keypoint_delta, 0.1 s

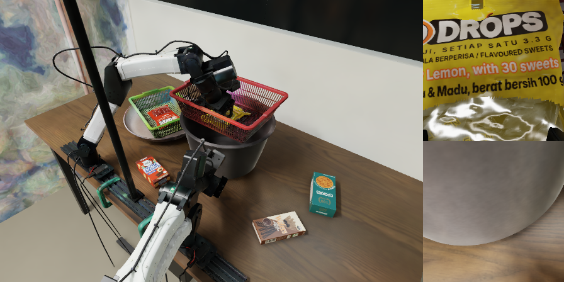R 7 638 607, 34 50 80, 85 20 -49, 89. L 49 513 783, 40 86 33, 68 -4 -73, 58. Camera 759, 1 64 77, 100 -1 0

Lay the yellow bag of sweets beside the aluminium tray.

R500500500 L499507502483505514506499490
